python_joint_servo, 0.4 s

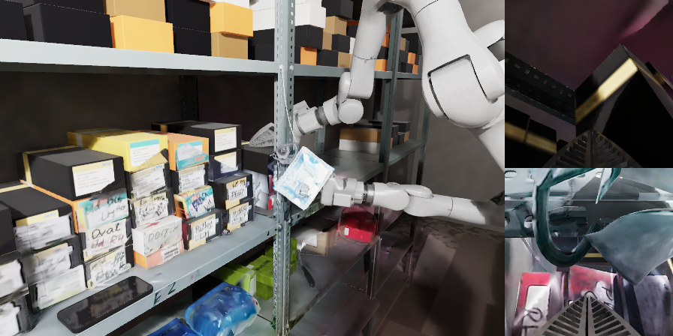R joints -76 -13 -26 -128 -91 1 6, 495 66 79, 87 49 5, -5 -2 100, 0. L joints -104 -13 146 -123 -157 -4 55, 622 77 206, 89 23 -39, -17 -64 -75, 0. Camera -103 945 397, 62 -74 -24, -77 -64 0
right.servo_j([-1.328, -0.223, -0.459, -2.231, -1.591, 0.014, 0.099])
right.gripper.move(0.000)
left.servo_j([-1.817, -0.220, 2.553, -2.154, -2.734, -0.078, 0.953])
left.gripper.move(0.000)

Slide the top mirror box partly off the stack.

right.servo_j([-1.328, -0.223, -0.456, -2.231, -1.588, 0.017, 0.099])
left.servo_j([-1.802, -0.229, 2.560, -2.160, -2.729, -0.097, 0.961])
